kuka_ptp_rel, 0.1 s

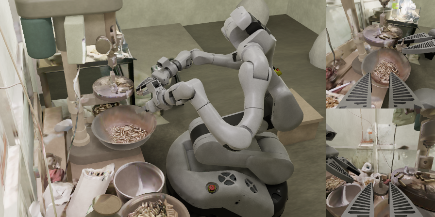R joints -87 -22 17 -140 22 -24 35, 463 -123 387, 76 62 -18, 63 -77 0, 41. L joints 36 47 8 -141 -59 77 -10, 469 23 374, 44 -63 -64, -82 -57 -1, 49. Camera 532 1568 1433, -9 -82 -56, -99 11 0

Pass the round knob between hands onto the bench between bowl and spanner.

R: PTP_REL {A1 1.99, A2 -0.08, A3 -4.11, A4 2.75, A5 -2.20, A6 1.73, A7 -0.72}
R: GRIP(37.1)
L: GRIP(50.8)
